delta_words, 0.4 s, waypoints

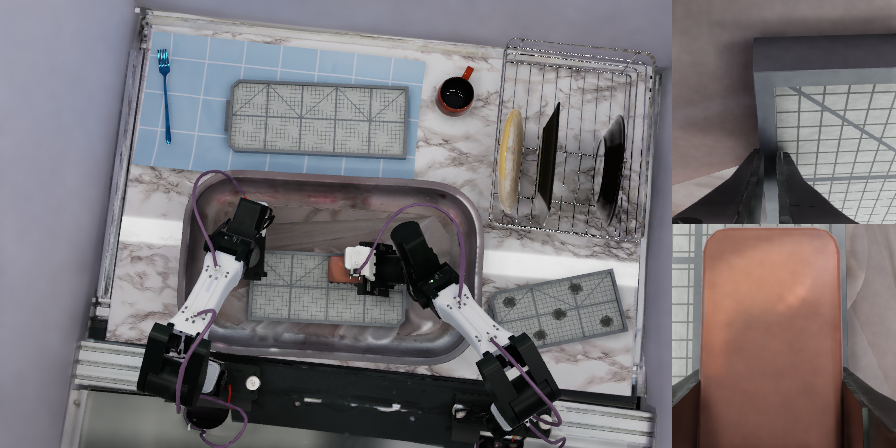R 41 1461 106, -83 56 5, 5 -1 100, 53. L -180 1478 105, 3 100 6, 100 -3 -5, 7. Camera 1505, 0 99 14, 100 0 0

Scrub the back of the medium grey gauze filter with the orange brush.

R left 7 down 3 near 25 tipnear 3 tipright 2 close 42 L left 4 down 10 away 2 tipaway 1 tipleft 1 close 7
